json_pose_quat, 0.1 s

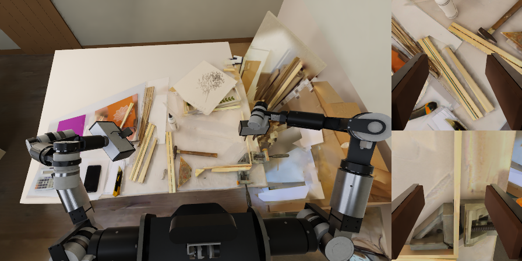R 471 -305 100, -7 -6 -100, -2 -100 6, 44. L 384 262 372, 45 -26 -85, -76 -61 -22, 41. Camera 61 6 1038, 46 -1 -89, -5 -100 -2
{"right": {"position": [0.471, -0.305, 0.100], "rotation": [0.029, 0.999, -0.012, -0.034], "gripper": 0.044}, "left": {"position": [0.384, 0.262, 0.372], "rotation": [0.010, 0.855, -0.441, 0.271], "gripper": 0.041}}

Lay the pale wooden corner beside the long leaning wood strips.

{"right": {"position": [0.472, -0.308, 0.100], "rotation": [0.030, 0.999, -0.016, -0.034], "gripper": 0.043}, "left": {"position": [0.384, 0.261, 0.372], "gripper": 0.039}}
